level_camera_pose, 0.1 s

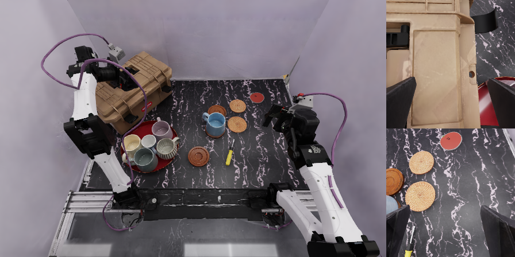R 335 610 411, 14 36 92, 97 15 -20, 91. L -312 589 620, 60 51 61, 75 -10 -66, 91. Camera 852, -2 86 51, 100 3 0
R584652353514536592597515480091 L422647405560551561575490434091

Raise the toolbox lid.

L418645410558546567576498435091
